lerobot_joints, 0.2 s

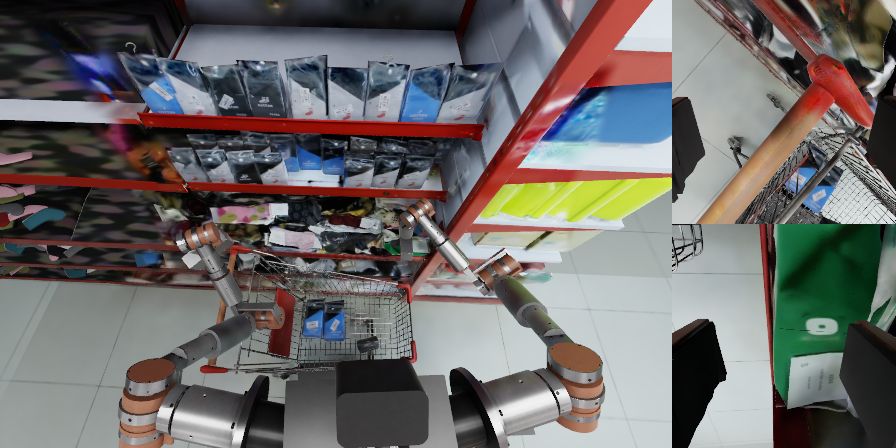R joints -45 77 58 -70 22 106 -51, 527 -249 386, 6 -17 -98, 99 -7 8, 50. L joints -123 -106 73 -120 30 127 -20, 472 457 530, 30 3 -95, 60 -78 17, 72. Camera 25 55 1538, 48 -2 -88, -4 -100 0
{"right_j1.pos": -45.0, "right_j2.pos": 77.0, "right_j3.pos": 58.2, "right_j4.pos": -70.1, "right_j5.pos": 22.4, "right_j6.pos": 106.5, "right_j7.pos": -50.8, "right_grip.pos": 70, "left_j1.pos": -123.4, "left_j2.pos": -106.3, "left_j3.pos": 73.5, "left_j4.pos": -119.7, "left_j5.pos": 29.6, "left_j6.pos": 127.2, "left_j7.pos": -20.0, "left_grip.pos": 100}

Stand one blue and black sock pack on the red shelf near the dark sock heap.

{"right_j1.pos": -45.1, "right_j2.pos": 75.2, "right_j3.pos": 61.3, "right_j4.pos": -70.2, "right_j5.pos": 22.6, "right_j6.pos": 105.3, "right_j7.pos": -53.6, "right_grip.pos": 70, "left_j1.pos": -123.4, "left_j2.pos": -106.3, "left_j3.pos": 73.5, "left_j4.pos": -119.7, "left_j5.pos": 29.6, "left_j6.pos": 127.2, "left_j7.pos": -20.0, "left_grip.pos": 100}
